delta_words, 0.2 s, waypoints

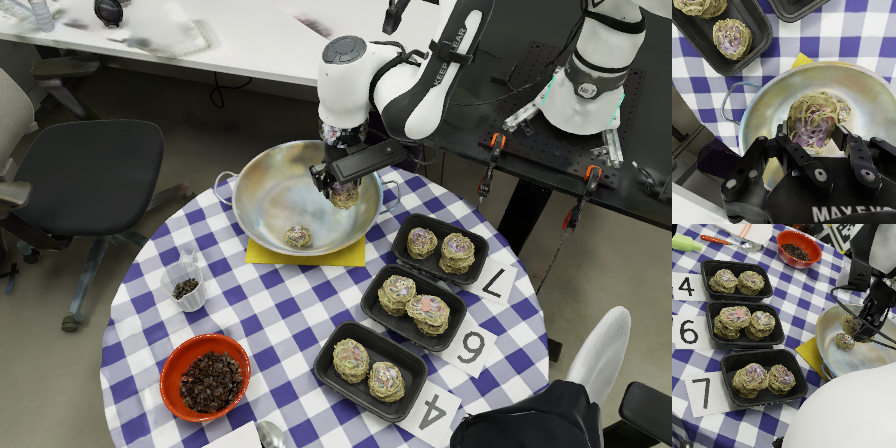R 12 804 692, 0 100 1, -88 0 -47, 59. Camera 958, 0 80 60, 100 0 0

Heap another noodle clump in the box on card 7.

R right 51 up 7 near 9 ccw 10 tipleft 1 close 39
